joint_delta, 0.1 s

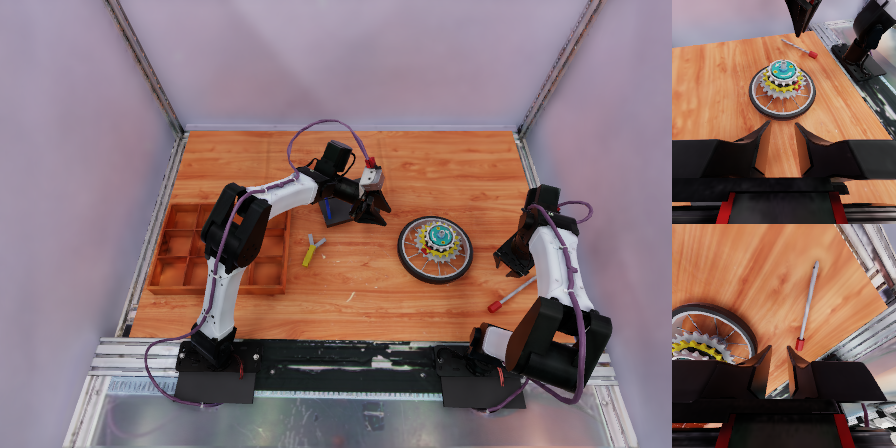R joints -19 69 50 -55 9 31, 201 -381 96, 20 -23 -95, -77 -63 0, 25. L joints -34 123 89 -9 66 40, 335 -93 119, -27 -93 -27, -96 27 3, 39. Camera -181 8 936, 51 3 -86, 2 -100 -2

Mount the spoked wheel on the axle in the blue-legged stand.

R397522486480453431501 L500500500500500500499
